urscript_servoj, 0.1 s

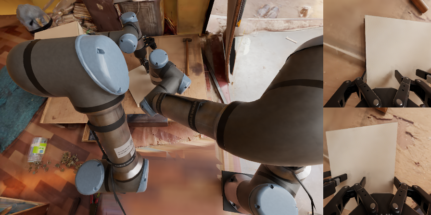R joints -35 -119 -103 -36 86 108, 498 144 298, 17 13 -98, -78 -59 -22, 88. L joints -82 -122 -92 -65 86 61, 626 239 296, -14 -10 -99, -79 -59 17, 88. Camera 77 11 1005, 37 12 -92, 12 -99 -8
servoj([-0.6095, -2.0781, -1.7890, -0.6338, 1.5019, 1.8780]) # right
rq_move(0) # right
servoj([-1.4310, -2.1211, -1.5972, -1.1423, 1.4934, 1.0681]) # left
rq_move(0) # left

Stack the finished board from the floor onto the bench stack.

servoj([-0.6093, -2.0802, -1.7964, -0.6202, 1.4995, 1.8773]) # right
servoj([-1.4302, -2.1236, -1.6028, -1.1335, 1.4935, 1.0693]) # left
